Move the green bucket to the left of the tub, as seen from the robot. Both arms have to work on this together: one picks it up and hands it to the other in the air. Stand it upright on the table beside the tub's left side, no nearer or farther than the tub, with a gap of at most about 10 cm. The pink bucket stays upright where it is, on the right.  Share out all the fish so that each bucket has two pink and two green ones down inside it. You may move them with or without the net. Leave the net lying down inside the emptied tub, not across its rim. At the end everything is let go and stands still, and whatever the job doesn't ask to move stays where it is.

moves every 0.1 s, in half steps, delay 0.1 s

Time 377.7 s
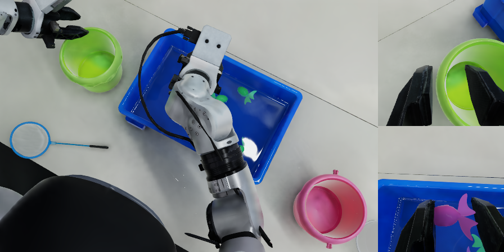C575 R509658326522566572591512461036e517630252 L452655341560574531547498412033e416610282

R506492504
R503494501
hold
hold
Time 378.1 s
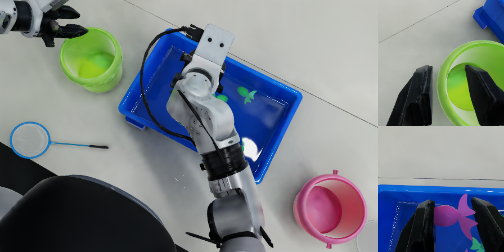C575 R510657326523565572591512459036e518630252 L452655341561573531547498412033e416610282

hold
hold
R515500484493494499500 L514500491495502504500
R530500470488486497500 L528500484494504510500
R537498453483476497500 L543502475489506514500
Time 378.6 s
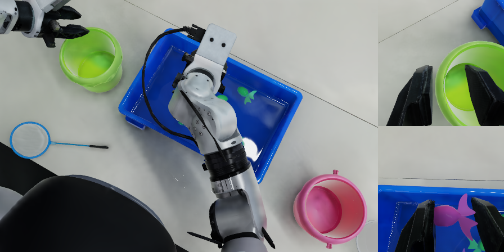C575 R512657325523566572591511461036e520630251 L453654341560574530546498411033e417610282

R542500444479472497500 L549504468488508517500
R538496442479468497500 L550506465487508519500
R542498440477470498500 L551508462487510519500
R541500438477470498500 L552510460487510519500
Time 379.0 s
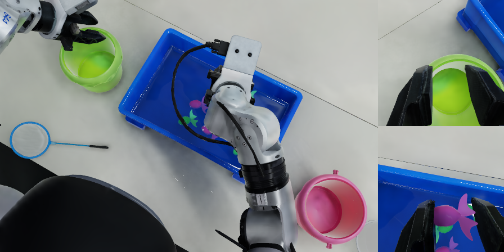C575 R522656316516573566596504473036e530629247 L462653336555580523542497409033e419608284

R536500436478470500500 L547512460488510521500
R538500435479470501500 L548512461488508521500
R535500434479468501500 L545514460488508521500
R541498434478470500500 L544514459488510521500
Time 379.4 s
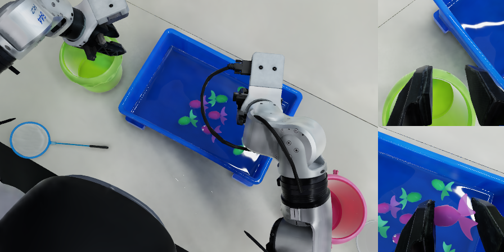C575 R531655305508581558599497489036e539625242 L471654329548587513537494407033e424608288

R534498433479470501500 L541514460490508520500
R539496433479472501500e550450461 L544514461490510520500
R539494433480474501500e551442458 L544516459490510520500
R536498432478474500500 L540516463492508520500
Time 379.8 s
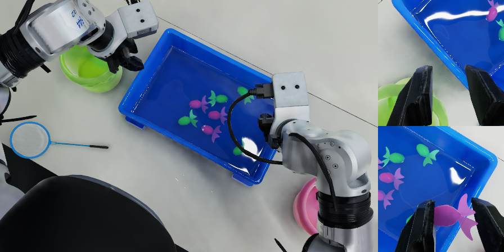C575 R539654293500588548600496507036e548619236 L480656322539592504532491406033e432609292

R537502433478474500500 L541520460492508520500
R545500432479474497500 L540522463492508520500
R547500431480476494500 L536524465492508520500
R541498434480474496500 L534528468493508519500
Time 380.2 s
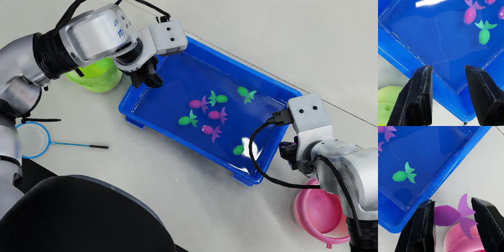C575 R546654281494593536597497524036e554608228 L487659314530595496528487405033e442610294

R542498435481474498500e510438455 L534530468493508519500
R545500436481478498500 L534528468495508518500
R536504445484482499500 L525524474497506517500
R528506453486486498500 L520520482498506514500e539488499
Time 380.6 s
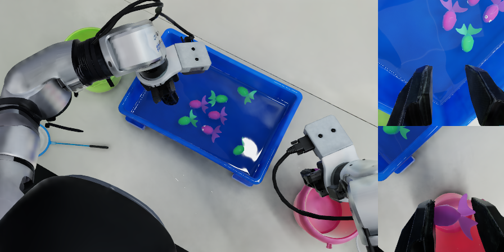C575 R553653269492597524592498538036e556598221 L493664307520597489524484404033e451611294

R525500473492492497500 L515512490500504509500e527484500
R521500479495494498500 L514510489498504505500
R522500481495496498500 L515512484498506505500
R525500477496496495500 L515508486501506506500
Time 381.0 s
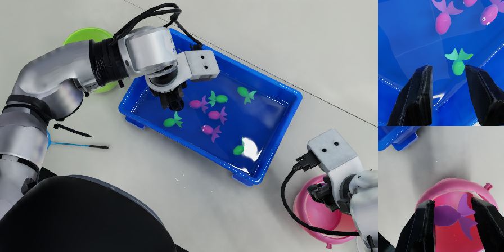C575 R555653264490598518589500546036e556596218 L495667305515598487524484404033e456610294

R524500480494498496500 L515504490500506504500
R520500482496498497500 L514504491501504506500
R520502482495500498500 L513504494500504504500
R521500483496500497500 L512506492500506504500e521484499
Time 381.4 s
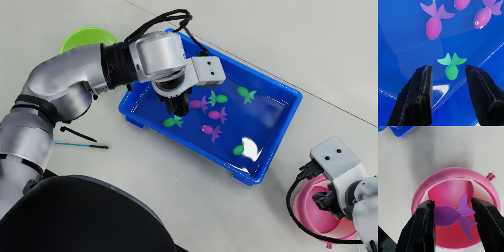C575 R557654261491598515587501549036e556595216 L497668303513598485523482404033e459610293

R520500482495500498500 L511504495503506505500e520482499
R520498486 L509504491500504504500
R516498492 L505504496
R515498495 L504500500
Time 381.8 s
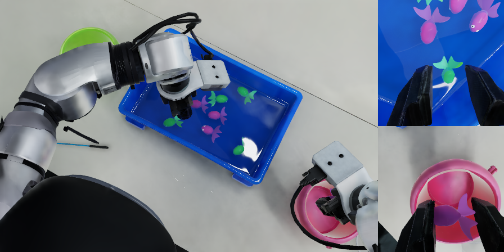C575 R558654259491599513585501552036e556594215 L498669302511598484523482404033e461609293

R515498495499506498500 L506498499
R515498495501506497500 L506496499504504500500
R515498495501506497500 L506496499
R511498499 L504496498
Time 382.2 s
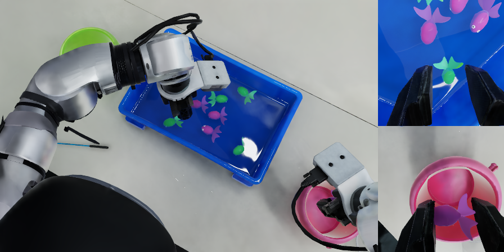C575 R559654259491599513586502551036e556594215 L498669302510598485522483404033e461609293

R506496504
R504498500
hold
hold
